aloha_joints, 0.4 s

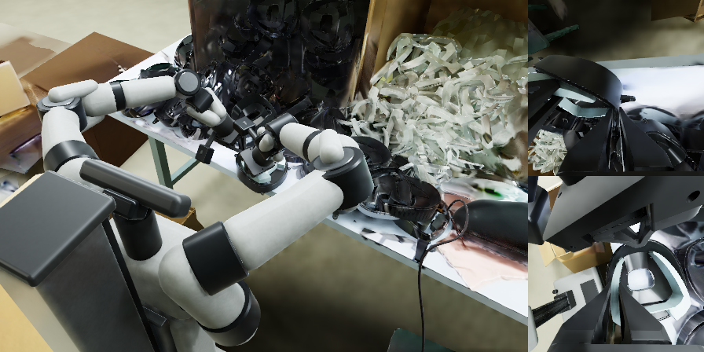R joints -103 31 -95 -97 89 31 -19, 414 46 52, 15 52 -84, 93 -37 -6, 11. L joints -73 51 -61 -98 -59 -55 -28, 475 104 48, 30 -32 -90, 31 92 -23, 10. Camera -304 -370 843, 63 33 -70, 46 -89 0
[-1.278, 0.897, -1.071, -1.703, -1.028, -0.964, -0.482, 0.11, -1.792, 0.543, -1.655, -1.690, 1.557, 0.541, -0.337, 0.12]

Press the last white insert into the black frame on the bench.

[-1.278, 0.897, -1.071, -1.704, -1.028, -0.964, -0.482, 0.00, -1.785, 0.547, -1.676, -1.724, 1.543, 0.495, -0.268, 0.00]
